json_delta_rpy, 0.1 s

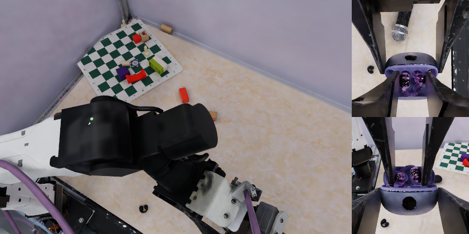R 191 -37 279, 4 99 14, 100 -4 -2, 65. L 191 -21 299, -5 -68 -73, -100 5 2, 29. Camera 142 -5 753, 35 19 -92, 49 -87 1

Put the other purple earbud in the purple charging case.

{"right": {"grip": 0.27}, "left": {"grip": 0.00}}
